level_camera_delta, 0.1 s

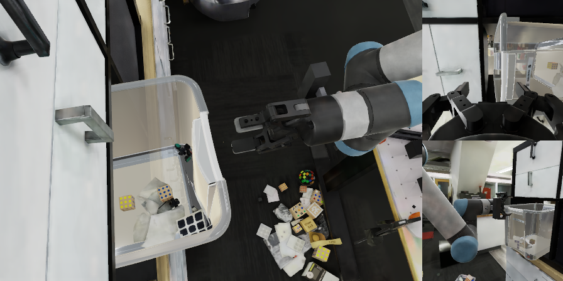R 42 488 189, -98 1 -20, 1 100 -1, 85. Camera 839, 0 94 35, 100 0 0

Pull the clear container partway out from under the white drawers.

R521474505500500500501
